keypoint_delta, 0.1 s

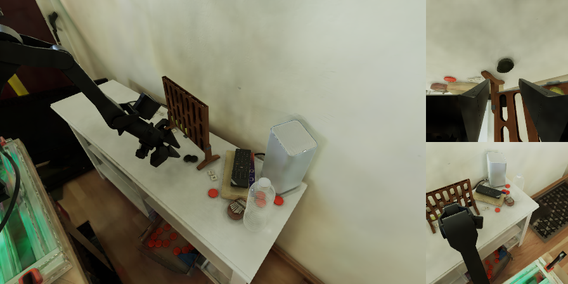R -129 526 514, 66 75 9, -12 -1 99, 42. Camera 586, 0 69 73, 100 0 0

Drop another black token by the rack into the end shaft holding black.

R493513500505494491500502499
